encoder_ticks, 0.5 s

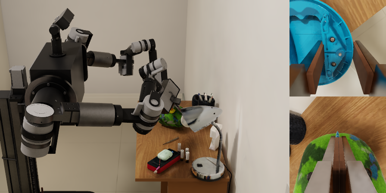R joints -12 109 21 -69 35 89 114, 541 99 99, 60 21 -77, -41 -75 -52, 0. L joints 24 52 -35 -115 -77 110 63, 431 424 28, 9 -7 -99, -75 65 -11, 26. Camera 376 -1780 1083, 0 90 -43, 100 0 0
1908,3293,2282,1260,2445,3055,3345,0,2318,2637,1647,737,1169,3295,2765,26

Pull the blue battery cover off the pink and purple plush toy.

1908,3293,2282,1260,2445,3055,3345,0,2331,2638,1648,737,1182,3288,2771,0
